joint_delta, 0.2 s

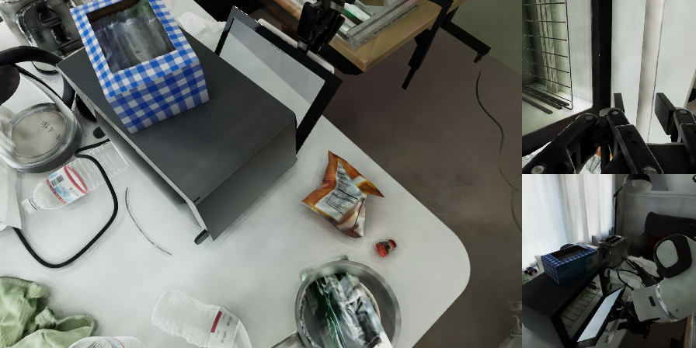R joints 62 -9 -15 -157 -95 154 36, 323 310 134, 61 9 -79, -78 -12 -62, 36. Camera 685 651 610, -26 -36 -89, -79 62 -2

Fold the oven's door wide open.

R529545559468365397736501
